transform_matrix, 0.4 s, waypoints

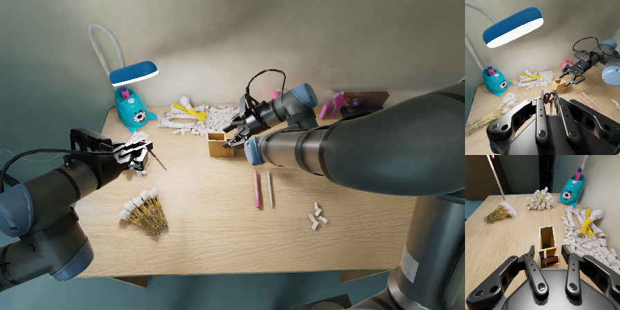R 606 -147 100, 16 74 -66, 98 -22 0, 62. L 515 87 247, 68 -57 -46, -60 -79 11, 22. Camera 104 -62 775, 53 -12 -84, -20 -98 1
right matrix: 0.148 0.975 0.164 0.606 0.638 -0.221 0.737 -0.147 0.755 -0.005 -0.655 0.100; gripper: 0.062
left matrix: 0.425 -0.598 0.680 0.515 -0.201 -0.795 -0.573 0.087 0.883 0.106 -0.458 0.247; gripper: 0.022

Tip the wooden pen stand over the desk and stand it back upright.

right matrix: 0.327 0.937 0.124 0.598 0.877 -0.350 0.329 -0.169 0.352 0.001 -0.936 0.139
left matrix: 0.424 -0.599 0.679 0.514 -0.202 -0.794 -0.574 0.087 0.883 0.106 -0.457 0.247; gripper: 0.000
